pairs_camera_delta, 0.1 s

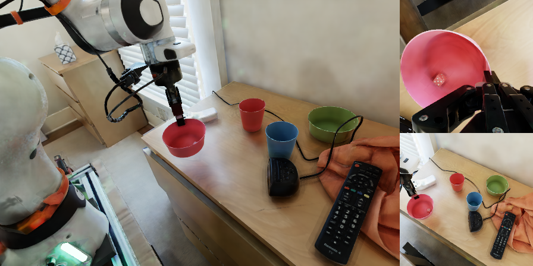R -55 -33 620, 21 87 45, -18 -42 89, 3. Camera 441, -18 -77 -61

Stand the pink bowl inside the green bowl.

position x=+24 y=-13 z=-7 rotation rx=+0.1 ry=+0.1 rz=+0.1 grip=-3
